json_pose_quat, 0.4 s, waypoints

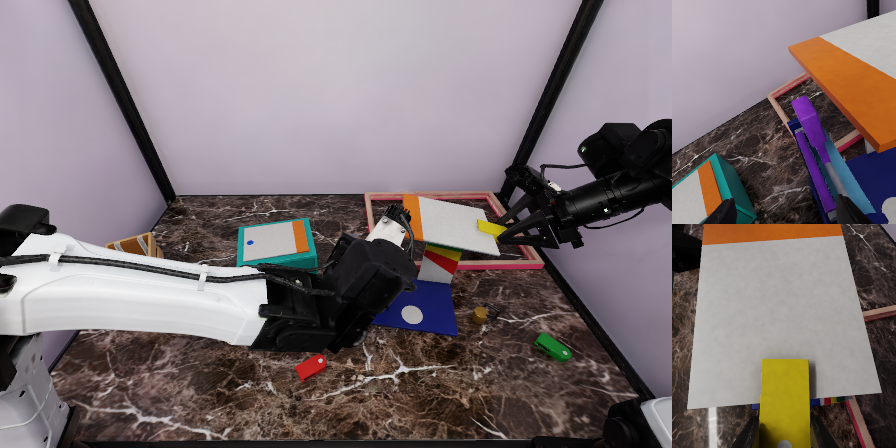R 280 -283 248, 18 76 -63, 97 -23 0, 27. L 259 -56 226, 92 -27 -29, -36 -87 -34, 59. Camera -89 1 581, 76 1 -65, 0 -100 -1
{"right": {"position": [0.280, -0.283, 0.248], "rotation": [0.269, -0.708, -0.560, -0.337], "gripper": 0.027}, "left": {"position": [0.259, -0.056, 0.226], "rotation": [0.024, -0.760, 0.258, -0.595], "gripper": 0.059}}

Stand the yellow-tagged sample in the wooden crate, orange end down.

{"right": {"position": [0.276, -0.253, 0.309], "rotation": [0.312, -0.700, -0.525, -0.370], "gripper": 0.000}, "left": {"position": [0.253, -0.024, 0.242], "rotation": [0.109, -0.729, 0.298, -0.607], "gripper": 0.060}}
